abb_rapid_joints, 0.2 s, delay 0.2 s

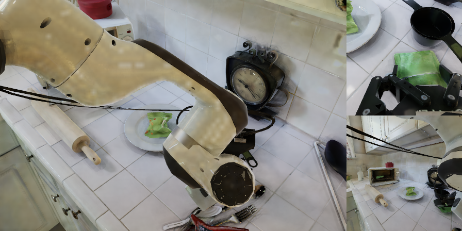R joints -23 39 -20 -102 78 128 57, 605 -355 14, 60 33 -73, 49 -87 0, 87. Camera 124 -555 659, 59 45 -67, 60 -80 0
MoveAbsJ [-23.0,39.2,-19.7,-102.0,77.6,128.2,56.8], vmax, fine, tool0;
g_MoveTo 87.0;

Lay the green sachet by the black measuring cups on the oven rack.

MoveAbsJ [-23.0,38.9,-19.8,-102.2,77.5,128.1,56.9], vmax, fine, tool0;
g_MoveTo 83.3;
